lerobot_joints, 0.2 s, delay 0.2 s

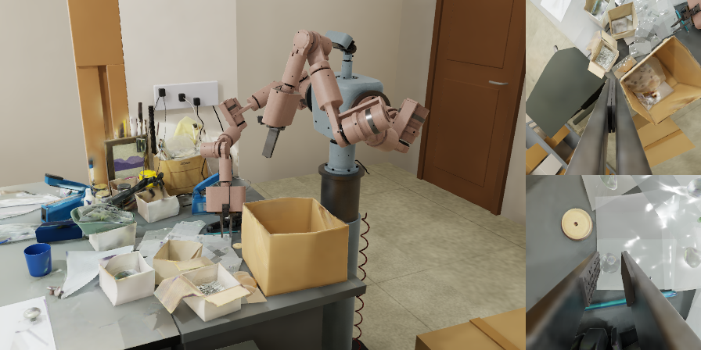R joints -26 94 14 -52 67 66 -21, 481 1 25, 11 33 -94, 95 -31 0, 24. L joints -27 55 137 91 75 136 -23, 458 385 464, 30 -4 -95, -66 -73 -18, 0. Camera 942 1678 899, -32 -88 -34, -94 34 0
{"right_j1.pos": -25.8, "right_j2.pos": 93.9, "right_j3.pos": 14.1, "right_j4.pos": -51.6, "right_j5.pos": 67.2, "right_j6.pos": 66.4, "right_j7.pos": -20.6, "right_grip.pos": 29, "left_j1.pos": -27.4, "left_j2.pos": 55.1, "left_j3.pos": 137.2, "left_j4.pos": 91.3, "left_j5.pos": 75.4, "left_j6.pos": 135.7, "left_j7.pos": -23.2, "left_grip.pos": 0}

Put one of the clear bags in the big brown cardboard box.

{"right_j1.pos": -24.6, "right_j2.pos": 92.7, "right_j3.pos": 13.1, "right_j4.pos": -57.7, "right_j5.pos": 67.1, "right_j6.pos": 68.4, "right_j7.pos": -15.4, "right_grip.pos": 0, "left_j1.pos": -27.6, "left_j2.pos": 55.0, "left_j3.pos": 137.5, "left_j4.pos": 91.3, "left_j5.pos": 75.2, "left_j6.pos": 135.5, "left_j7.pos": -23.2, "left_grip.pos": 0}
